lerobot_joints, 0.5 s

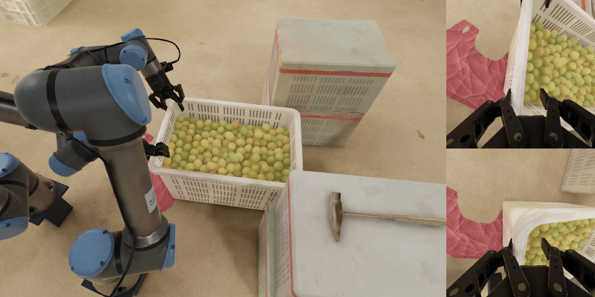R joints -61 -115 -90 -86 71 15, 546 -13 283, -1 -47 -88, 51 -76 40, 57. L joints -136 -88 -138 -16 100 -70, 345 -113 288, 48 -12 -87, 52 -76 39, 57. Camera 42 -585 1073, 48 32 -82, 56 -83 0
{"right_j1.pos": -60.5, "right_j2.pos": -114.7, "right_j3.pos": -89.8, "right_j4.pos": -85.8, "right_j5.pos": 70.6, "right_j6.pos": 14.7, "right_grip.pos": 65, "left_j1.pos": -136.1, "left_j2.pos": -88.0, "left_j3.pos": -138.2, "left_j4.pos": -15.7, "left_j5.pos": 99.6, "left_j6.pos": -69.5, "left_grip.pos": 65}

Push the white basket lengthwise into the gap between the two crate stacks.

{"right_j1.pos": -61.4, "right_j2.pos": -114.2, "right_j3.pos": -90.1, "right_j4.pos": -85.9, "right_j5.pos": 69.7, "right_j6.pos": 14.2, "right_grip.pos": 64, "left_j1.pos": -136.9, "left_j2.pos": -88.5, "left_j3.pos": -137.3, "left_j4.pos": -15.2, "left_j5.pos": 99.8, "left_j6.pos": -70.2, "left_grip.pos": 64}
